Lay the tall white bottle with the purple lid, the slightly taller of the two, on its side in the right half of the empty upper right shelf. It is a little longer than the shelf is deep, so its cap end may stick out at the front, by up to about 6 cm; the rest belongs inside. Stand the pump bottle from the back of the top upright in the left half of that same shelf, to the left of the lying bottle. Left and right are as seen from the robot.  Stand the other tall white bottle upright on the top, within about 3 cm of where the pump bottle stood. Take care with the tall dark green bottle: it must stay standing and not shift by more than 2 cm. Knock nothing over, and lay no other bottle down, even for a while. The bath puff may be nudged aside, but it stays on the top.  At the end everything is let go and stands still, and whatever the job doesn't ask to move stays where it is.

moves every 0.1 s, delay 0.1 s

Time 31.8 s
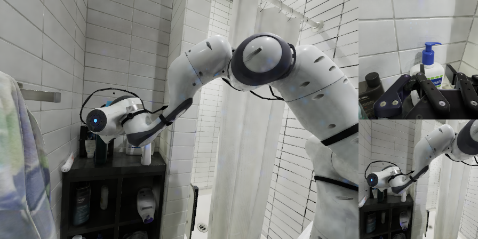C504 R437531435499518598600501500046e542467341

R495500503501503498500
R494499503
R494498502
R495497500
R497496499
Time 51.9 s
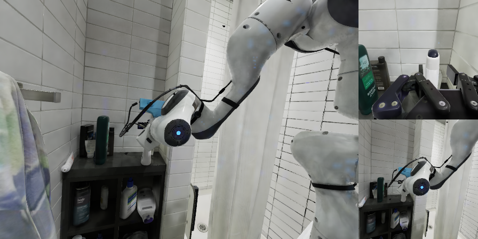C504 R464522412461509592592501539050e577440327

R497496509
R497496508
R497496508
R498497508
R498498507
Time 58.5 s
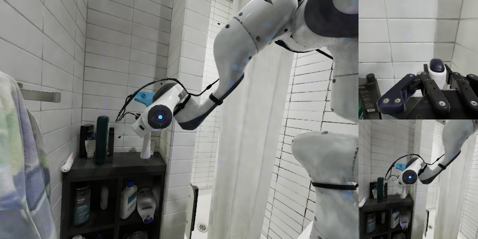C504 R459514426469509595595500531033e569443324

R451511524500507505490
R453513525499506505490
R457514525499506504490
R460514526499506503490
R466513527499507501490
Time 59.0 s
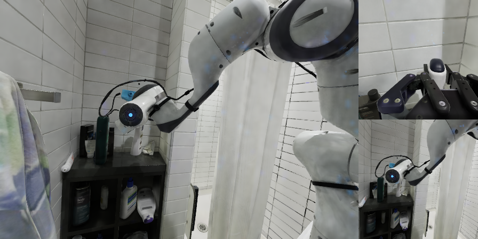C504 R446514434482507598598507517033e552455322

R470513527499508499490
R476512527500509497490
R480512527501509496490
R484514526501509495490
R486515524501507495490
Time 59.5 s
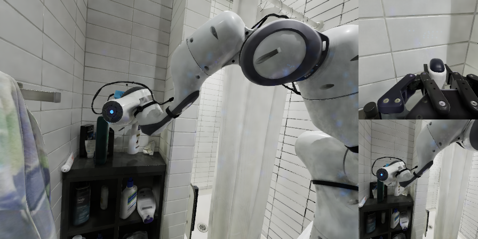C504 R441515441495510599600505505033e542465325

R488515521501506495490
R489513516501503496490
R490514513500502497490
R490515512
R491516512500501499490
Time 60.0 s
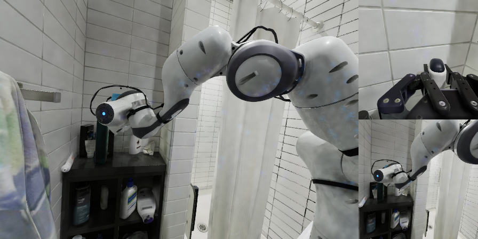C504 R440518446502509600600500498033e537471328

R492517512500502499490
R492517512
R492515510
R492513509
R493511508
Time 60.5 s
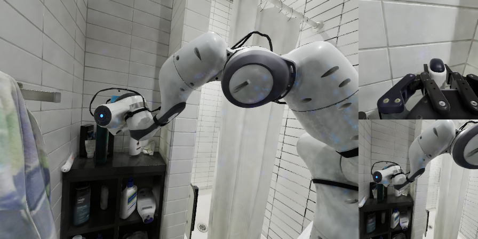C504 R439520448504509600600499496033e536474329

R494510507
R495510507
R495510507
R495509506
R496506505
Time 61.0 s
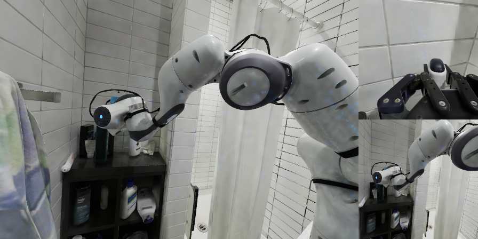C504 R438521448504509599600499496033e535475330

R497503502
hold
hold
hold
hold
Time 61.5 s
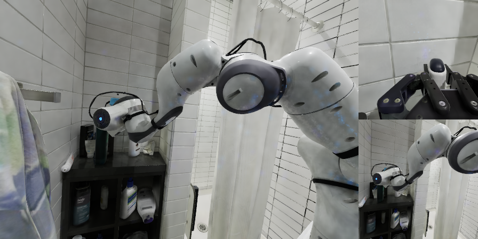C504 R437522450504509600600499496033e534477332

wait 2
R501500499500500499522
R501500499500500499522
R501500499500500499522
R501501499500500500516
R502503499500499500507
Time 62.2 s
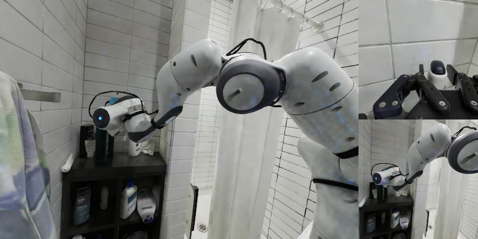C504 R437521450504509600600498496052e534477332

R502504499
R502504499
R502504499
R502503499
R501502499
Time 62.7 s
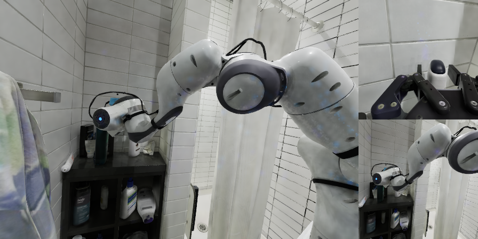C504 R437522450504508600600497496055e534477331

hold
hold
R499492496
R498485491
R498475490500498501500
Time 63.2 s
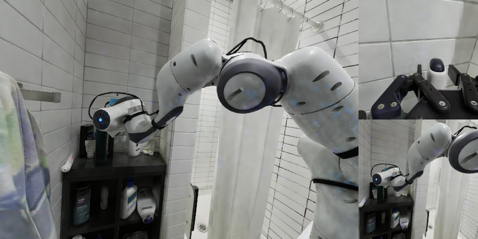C504 R437522449504508600600498496055e534477331

R500468490
R509467485
R516469479
R522481473
R524492471499501497500
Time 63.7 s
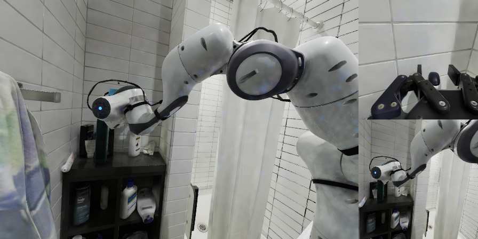C504 R437511444501508600600501499055e538470328

R524500473499502498500
R522503478500503499500
R518501485
R515500489
R512499492
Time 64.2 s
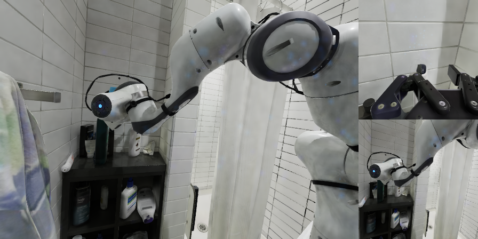C504 R443512434501510600600499499055e544463323

R511498493
R510497494501502500500
R510496494
R509496494
R508495495501503500500
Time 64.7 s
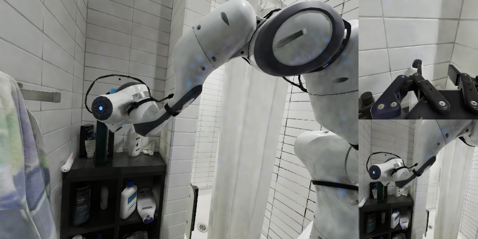C504 R445514431501510599600498499055e546461322

R507495497501503500500
R505494499502503500500
R504494500
R504494501
R503494501
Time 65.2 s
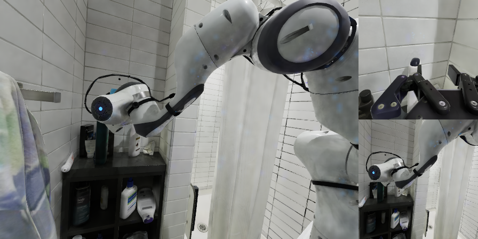C504 R447514430502510599600498498055e546460321

R502495501
R501496501
R499497500
R499498500
R498499500
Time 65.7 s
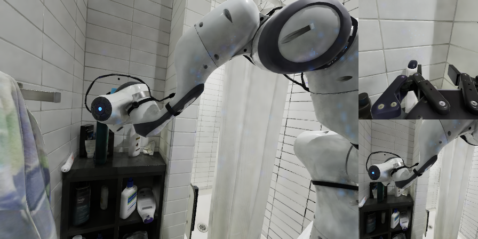C504 R448512430504509600600498496055e546460321

hold
hold
hold
hold
hold
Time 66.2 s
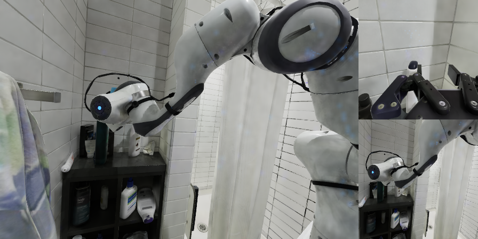C504 R447512430504509600600499496055e546460321

hold
hold
hold
hold
hold
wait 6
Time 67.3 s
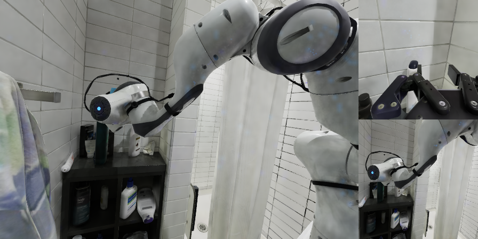C504 R447512430504508600600499496055e546460321

hold
hold
hold
hold
hold
